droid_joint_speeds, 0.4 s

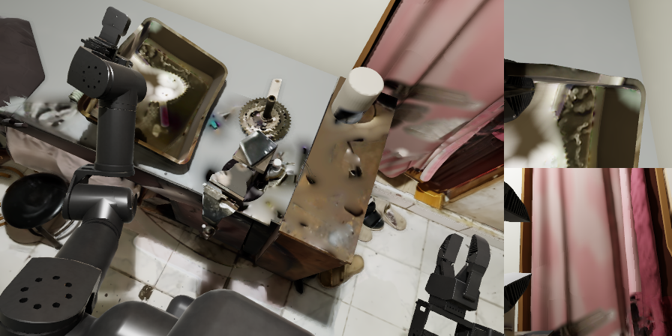R joints 30 -25 -19 -131 -126 -3 5, 450 -389 220, 98 -2 22, 22 8 -97, 56. L joints -44 21 12 -80 -63 68 -66, 590 573 123, 61 27 -75, 7 -96 -28, 2. Camera 133 39 826, 40 9 -91, 39 -92 9

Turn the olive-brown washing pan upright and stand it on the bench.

[0.00, 0.00, 0.00, 0.00, 0.00, 0.00, 0.00, 0.39, -0.13, 0.08, 0.39, 0.55, 0.41, -0.31, 0.09, 1.00]
